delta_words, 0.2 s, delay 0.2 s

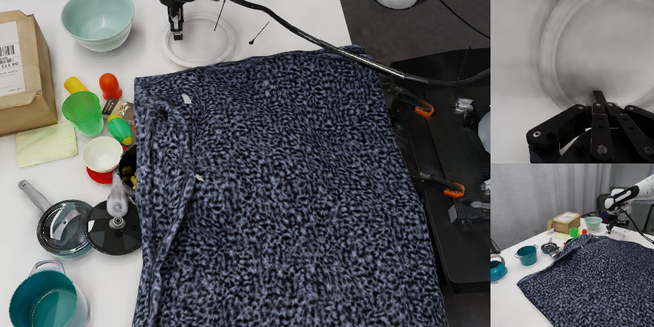R -165 928 900, -3 100 -4, 10 -4 -99, 0. Camera 943, 0 86 50, 100 1 0

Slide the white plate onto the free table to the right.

R right 2 up 34 away 9 tipaway 2 cw 1 tipright 2 open 40
